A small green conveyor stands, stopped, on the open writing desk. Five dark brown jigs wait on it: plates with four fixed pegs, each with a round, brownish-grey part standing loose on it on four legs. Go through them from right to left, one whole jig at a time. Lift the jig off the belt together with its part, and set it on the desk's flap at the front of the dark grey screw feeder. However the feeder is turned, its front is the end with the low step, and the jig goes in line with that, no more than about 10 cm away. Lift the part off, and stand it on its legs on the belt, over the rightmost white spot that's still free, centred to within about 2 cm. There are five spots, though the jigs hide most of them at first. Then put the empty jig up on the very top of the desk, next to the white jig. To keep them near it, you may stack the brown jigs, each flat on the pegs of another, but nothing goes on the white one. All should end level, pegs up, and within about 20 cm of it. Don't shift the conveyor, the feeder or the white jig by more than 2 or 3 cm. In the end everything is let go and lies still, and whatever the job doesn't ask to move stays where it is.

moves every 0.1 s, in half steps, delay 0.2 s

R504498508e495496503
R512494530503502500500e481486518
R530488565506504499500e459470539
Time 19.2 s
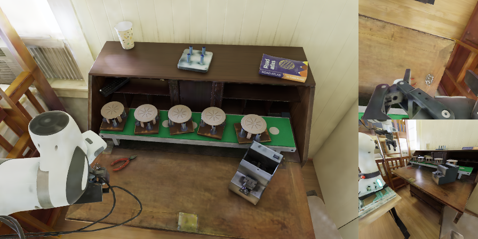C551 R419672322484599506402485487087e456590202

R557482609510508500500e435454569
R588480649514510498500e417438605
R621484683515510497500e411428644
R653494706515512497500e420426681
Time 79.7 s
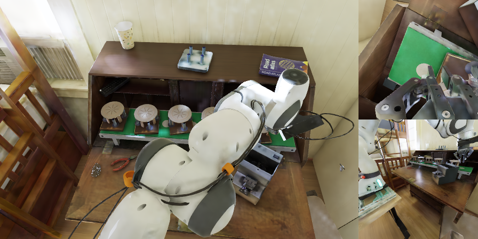C551 R591698390518597517407523471020e495611297

R438448507489498514500
R418468517488496516500
R403484523486496514500
R400496520485496516500
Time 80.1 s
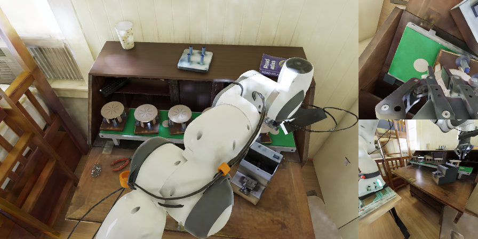C551 R587690389514598514406518471020e493608296

R399502517482498516500
R428504507486498514500
R438506504487498513500
R445508502487498513500
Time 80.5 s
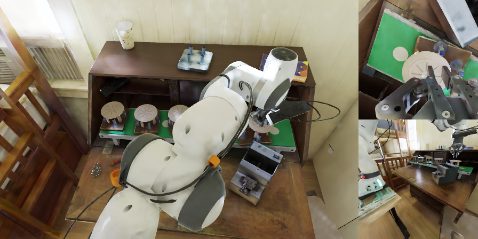C551 R572689393508599508406510468020e489607298

R446510503487498513500
R458506505491500511500
R465508508494500508500
R474512507495500506500
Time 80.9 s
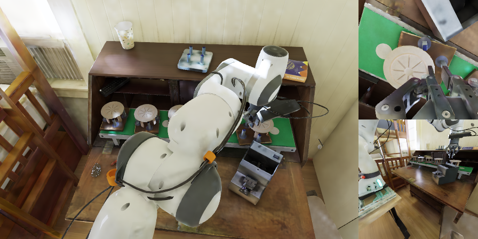C551 R564691393503600503406504467020e488606299

R475516506496500505500
R476518504
R476518504
R481516505
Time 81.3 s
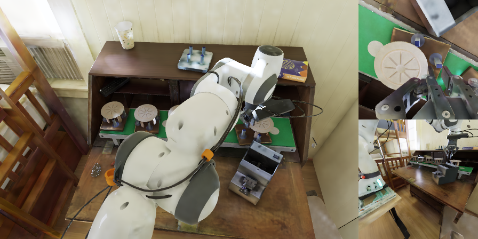C551 R561692394502600501406502467020e487606300

R482514506
R484512508
R487508507
R489504507
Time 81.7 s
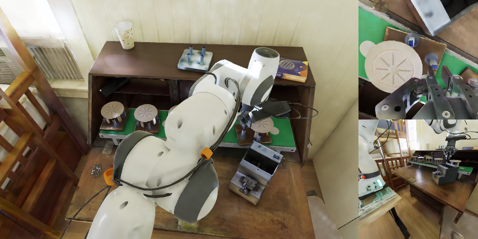C551 R558695394500600500406500467020e486606300

R493500505
R496498505
R496496505
R496498505
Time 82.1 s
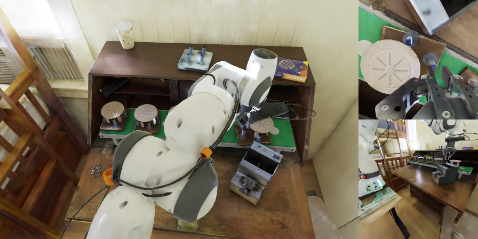C551 R557696394500600500406500467020e486606300

R498498503
hold
hold
hold
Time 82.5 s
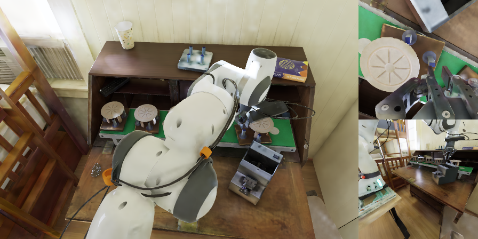C551 R557695395500600500406500467020e486606300

hold
R504512501
R507524501
R507534501
R506540502
R506542505
R505540507
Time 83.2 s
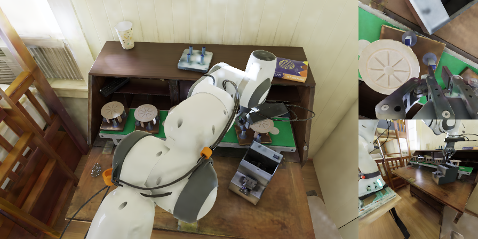C551 R557698394500600500406500467020e486606300

R507534508
R507532508499498502495
R508530509499498502495
R505530509
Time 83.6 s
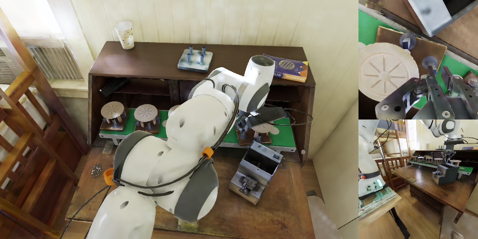C551 R557702393500600500406500467019e486607300

R503532510
R503528510
R503524510
R503520510
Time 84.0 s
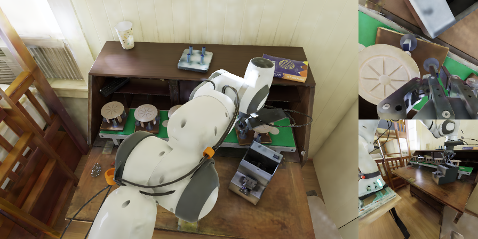C551 R557704393501600500406500467015e487607301

R503516510
R503514510
R501510511
R503504510
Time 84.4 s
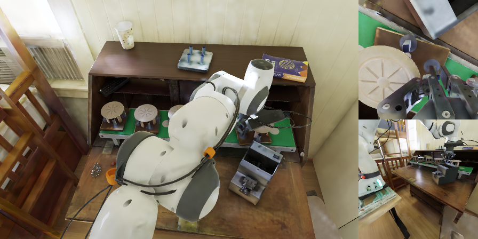C551 R557705393500600499406500467015e487608301

R502498507
R503492502
R504490498
R502490497
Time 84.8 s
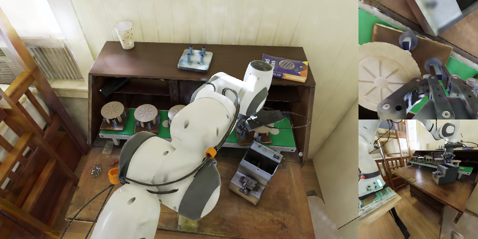C551 R557708395500600499406500467015e488610302

R502492497
R502494497
R502496497
R502496497
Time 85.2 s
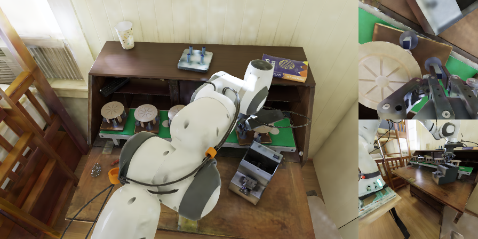C551 R557707395500600499406499467015e488610302

R502496497
R502498497
R502498497
R502498497
